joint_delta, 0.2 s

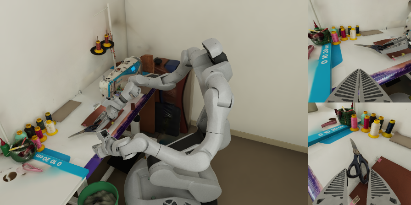R joints -58 -32 -17 -119 71 -64 -46, 474 -153 49, 72 13 -68, 18 -98 0, 63. L joints 55 33 12 -108 -12 50 -47, 475 82 94, 51 -65 -56, -79 -62 0, 0. Base. Camera 306 1095 1057, -13 -81 -56, -99 16 0

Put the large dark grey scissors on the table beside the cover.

R552508452552494521508459 B500500500
